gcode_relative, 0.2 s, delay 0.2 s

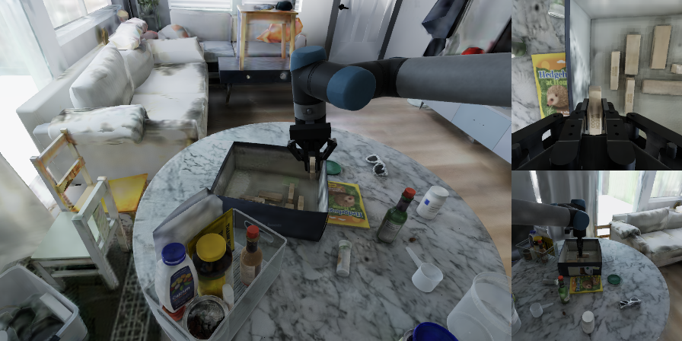R 696 -76 152, -17 -13 -98, 76 62 -21, 14. Camera 376 437 585, 57 -54 -62, -66 -75 4

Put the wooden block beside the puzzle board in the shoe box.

G91 G1 X22.2 Y5.3 Z-30.5 A0.0 B0.0 C-0.1 S0.2
